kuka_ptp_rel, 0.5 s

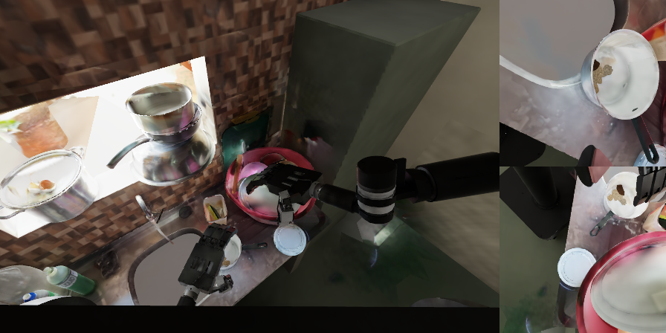R joints -11 78 -16 -101 4 44 88, 476 -89 394, -29 78 -55, 82 -9 -56, 117, tips -37 85 167, 69 210 227, 67 239 202, 66 258 170. L joints 93 95 128 67 131 -29 50, 370 109 159, 24 -88 -41, -84 -40 37, 122, tips -34 -91 164, 70 -223 214, 66 -250 189, 62 -267 155. Torso joints 294. Base. Camera 113 -1 1035, 66 1 -75, 1 -100 -1

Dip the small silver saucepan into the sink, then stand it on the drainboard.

L: PTP_REL {A1 -4.16, A2 0.92, A3 1.58, A4 -5.91, A5 -1.16, A6 -2.07, A7 -1.79}
L: GRIP(82.3)
L: SET_thumb({thumb_x 6.5, thumb_y -4.5, thumb_z -3.9})
L: SET_index({index_x -72.3, index_y 39.9, index_z -24.8})
L: SET_middle({middle_x -74.2, middle_y 42.8, middle_z -23.5})
L: SET_ring({ring_x -70.7, ring_y 42.8, ring_z -20.7})
